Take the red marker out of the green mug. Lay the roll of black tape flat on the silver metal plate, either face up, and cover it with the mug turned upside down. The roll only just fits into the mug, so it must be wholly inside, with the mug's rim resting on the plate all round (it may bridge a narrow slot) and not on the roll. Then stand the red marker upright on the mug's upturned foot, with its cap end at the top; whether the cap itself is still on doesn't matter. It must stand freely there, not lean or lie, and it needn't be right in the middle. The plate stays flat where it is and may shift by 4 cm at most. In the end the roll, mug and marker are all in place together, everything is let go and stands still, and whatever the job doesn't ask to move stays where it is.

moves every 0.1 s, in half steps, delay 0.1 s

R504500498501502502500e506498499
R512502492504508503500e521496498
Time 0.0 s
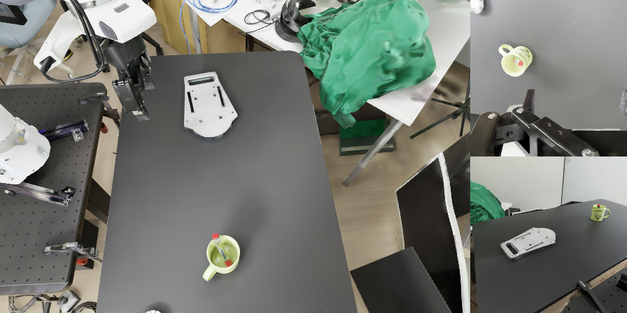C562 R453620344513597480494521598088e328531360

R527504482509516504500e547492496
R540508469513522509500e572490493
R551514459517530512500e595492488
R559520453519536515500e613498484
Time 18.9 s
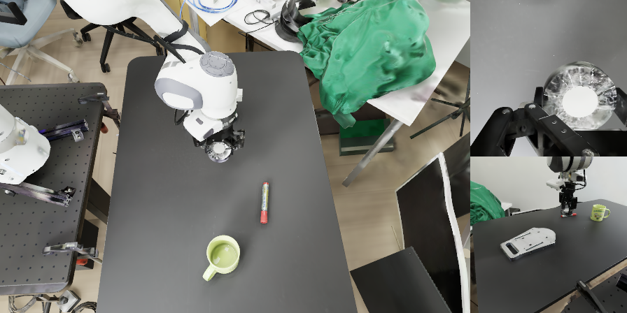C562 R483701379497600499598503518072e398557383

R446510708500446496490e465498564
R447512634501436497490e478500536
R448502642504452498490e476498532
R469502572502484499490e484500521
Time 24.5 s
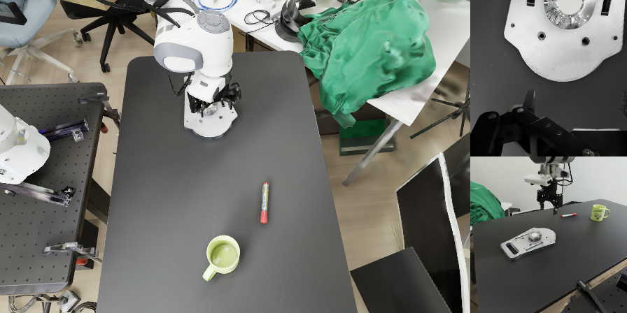C562 R483695385495600508597503525088e397554378

R540498294521552507500e540516406
R527498285523554502500e534516398
R512496284526552498500e522516393
R498492286526552494500e512516391
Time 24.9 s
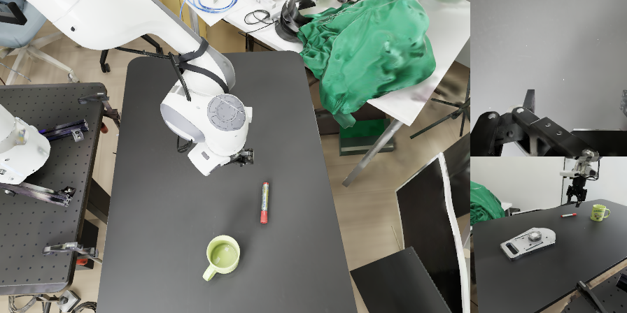C562 R488694339499597525599505485088e402556358

R485490293525550492500e503516394
R477488308522546487500e493516401
R471488327520540486500e486514411
R466488347515534486500e483514421
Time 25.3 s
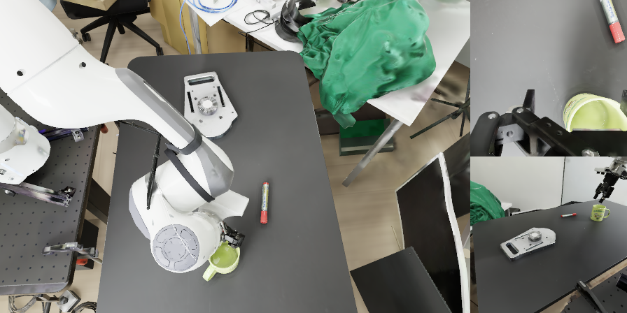C562 R482691296518591537587503451088e402558338

R468488378512528487500e481512436
R476490411508522489500e484508454
R489496452505512493500e492506475
R502502486e500506491
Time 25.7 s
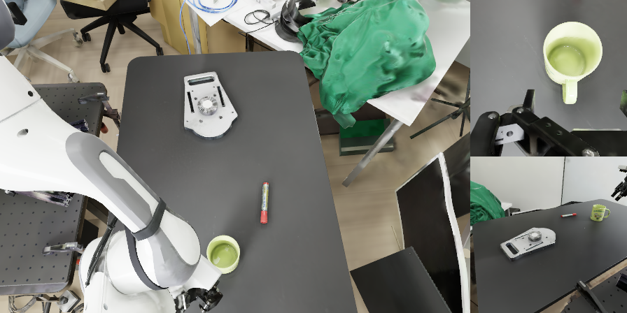C562 R476689277530587539579501438088e398560328

R507504501
R505504502
R503502496
R503502496
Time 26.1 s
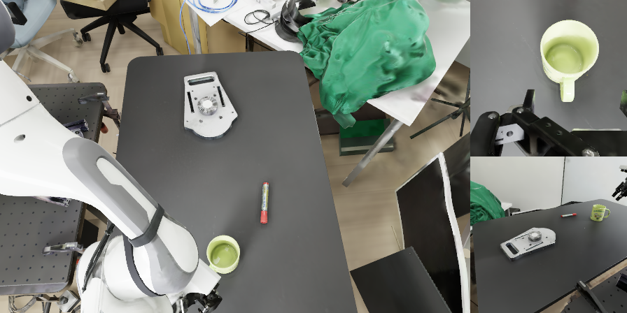C562 R476689276530587539578501438088e398560327

hold
hold
hold
hold
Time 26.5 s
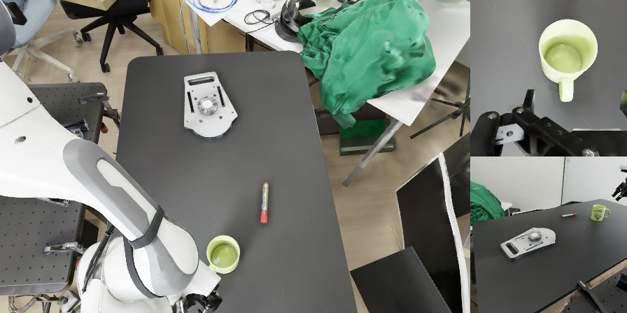C562 R476689276531587539578500438088e398561327

hold
R500508500500500500460
R500518500500500500460
R499538498500500500460
R499552498500500500465
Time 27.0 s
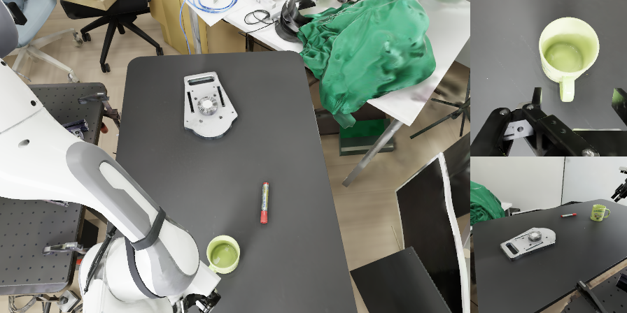C562 R476693276531587539578500438065e400563326

R501560502500500500475
R508560507500500500485
R513550513499500498494
R517546516
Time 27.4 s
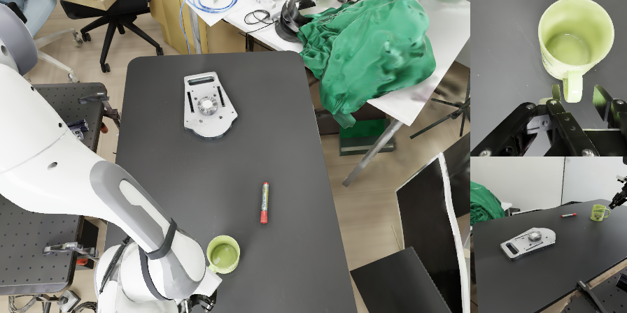C562 R477705278531587539578500438040e403569324

R513532513
R512526510
R507514505
R504508504
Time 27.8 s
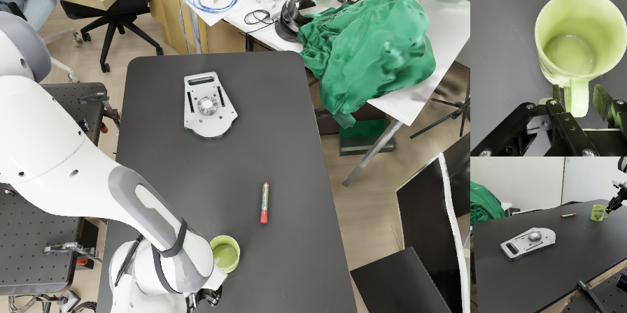C562 R479711280531587539578500438040e406573323

hold
R500500500
R500502500501500502460
R500502500501500502460
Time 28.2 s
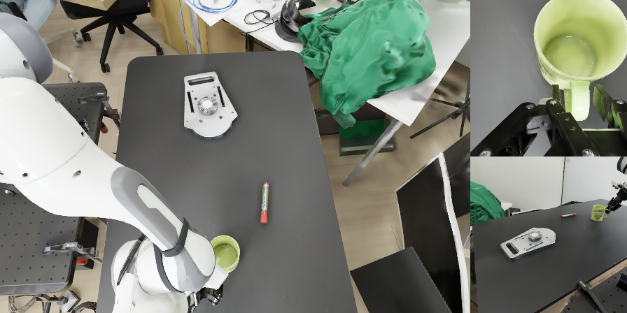C562 R480711280531587539578500438037e406573323

R500500500500500500463
R498500501500500500473
R499500503500500500483
R499500503500500500483
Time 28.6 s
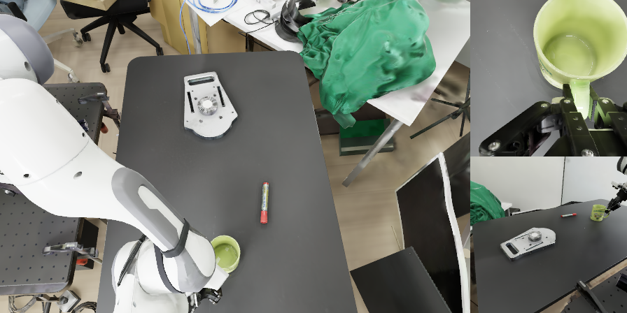C562 R480712280531587539578500438018e406573323

R499492503500500500483
R498484501
R500464500
R502450499
R500456500
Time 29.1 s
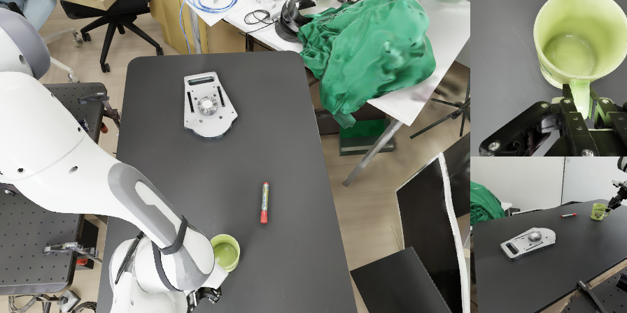C562 R480708280531587539578500438018e405571324

R498472501
R498492501
R500496500
R502496499
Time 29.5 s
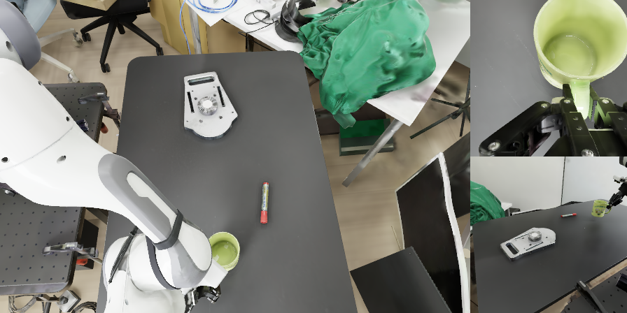C562 R479703281531587539578500438018e404568325

R502496499
R502496499
hold
hold
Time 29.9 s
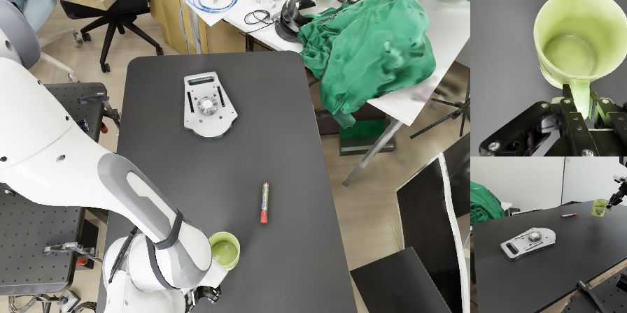C562 R480703280531587539578500438018e404568326

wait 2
R501498506495498503490
R503494514491498504490
R503488532480496510490
R500482545473494513490
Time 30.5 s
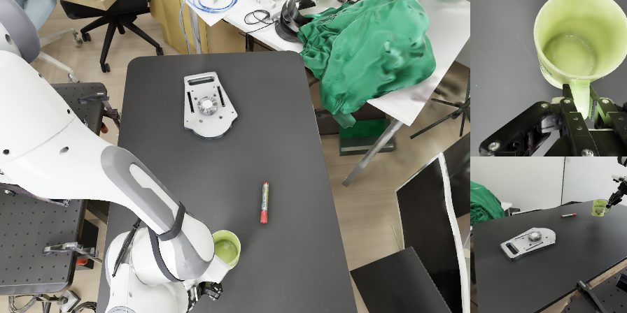C562 R480702282528589536579499439018e404566329

R499480552468494516490
R501480551467492514490
R498484546465492515490
R497482544466494517490
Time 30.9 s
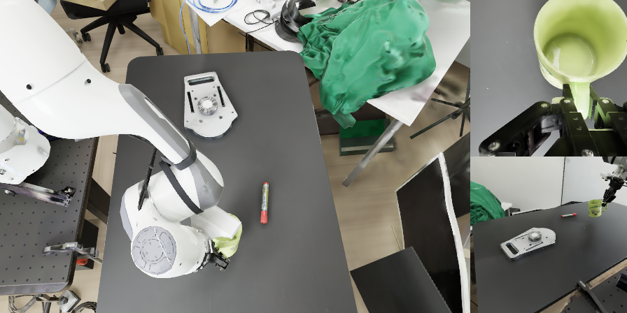C562 R481698293516598514584494445018e404559346

R497482548466492517490
R499480547467492514490
R498484546465492515490
R500484545465492515490
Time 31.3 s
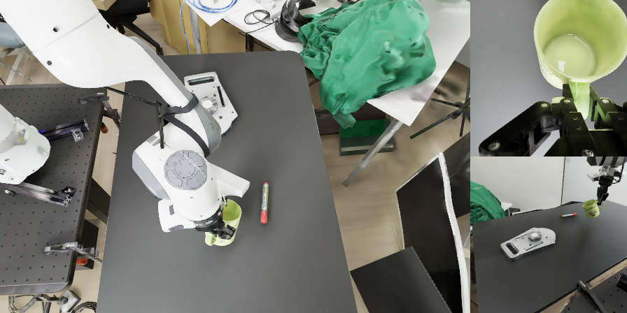C562 R481694304505600491588492453018e404557363

R503486546465494515490
R502488544465494515490
R502490539465492515490
R505492542465492515490
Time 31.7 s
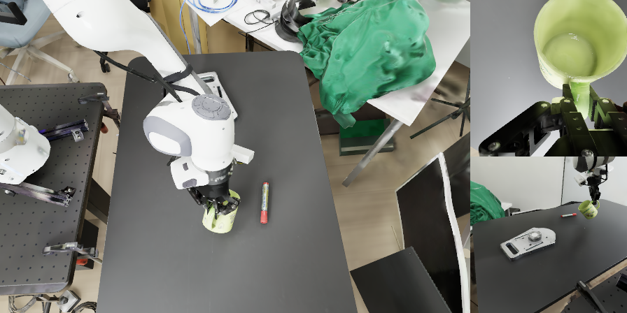C562 R481692314495594468591491460018e403561382

R506496544465492515490
R506496544465492515490
R506498544464492513490
R506500544464492513490
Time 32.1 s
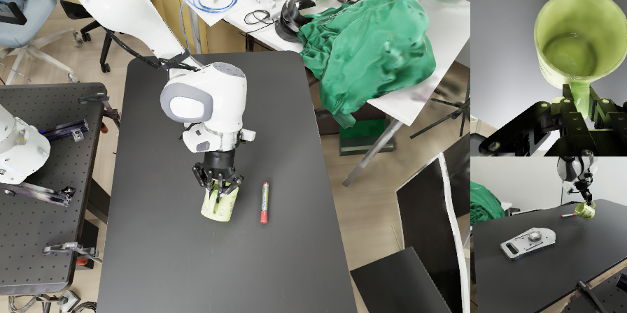C562 R482692324487583445594493467018e401571399

R507504546465490515490
R508508547467490514490
R508510543469492513490
R510512538471492513490
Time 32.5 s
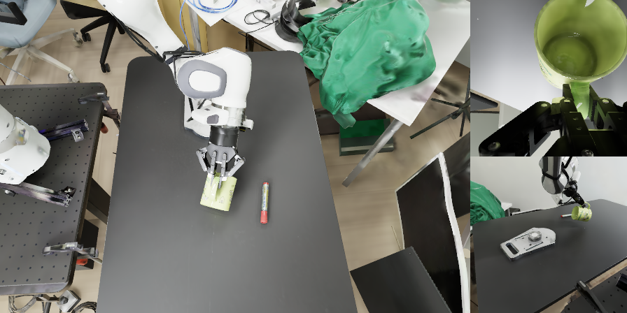C562 R483694334483566427597497475018e399584411

R508508525479496508490
R507510519485496505490
R504508513487496506490
R504512516487496506490
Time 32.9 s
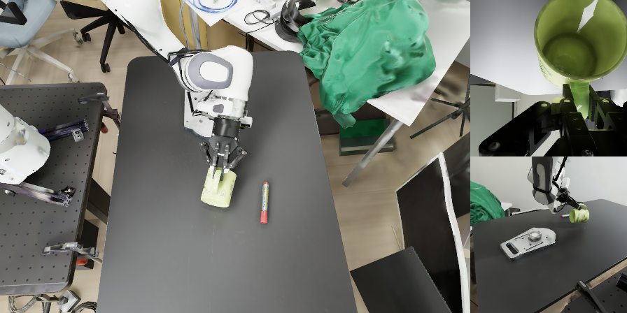C562 R483697339482557419597499478018e398593416

R504512516490498503490
R504508507495498503490
R505508502
R503512501496498502490
